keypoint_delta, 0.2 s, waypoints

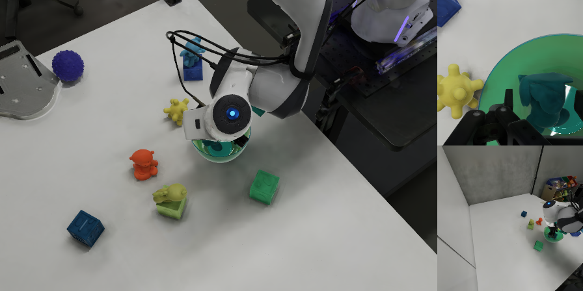R 0 977 634, -6 87 49, 79 34 -51, 65. Camera 1042, 0 86 51, 100 0 0

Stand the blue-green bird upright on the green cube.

R498517505492501497500503493
